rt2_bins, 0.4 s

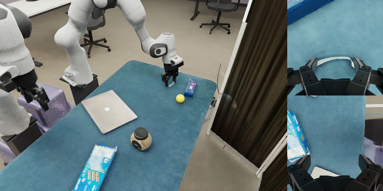R 333 -242 302, 0 1 -100, -100 0 0, 85. L 559 505 17, 20 -7 -98, -31 -95 0, 64. Camera 937 -493 782, -39 66 -64, 86 51 0

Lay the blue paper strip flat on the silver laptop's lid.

0 128 128 128 128 128 128 0 127 124 152 127 139 135 63
